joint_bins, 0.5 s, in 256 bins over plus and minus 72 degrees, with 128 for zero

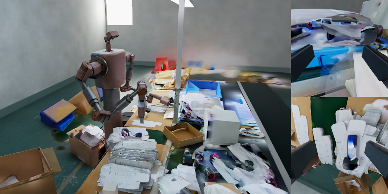R joints 145 -63 -104 -84 61 131 14, 441 -351 232, -8 29 -95, 24 -92 -30, 78. L joints -73 -83 112 -100 72 13 -78, 553 306 94, 96 -17 -20, -16 -99 6, 78. Camera 944 -1676 907, -32 88 -34, 94 34 0

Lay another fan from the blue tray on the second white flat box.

130 125 136 131 129 127 127 254 128 128 128 128 128 128 128 255
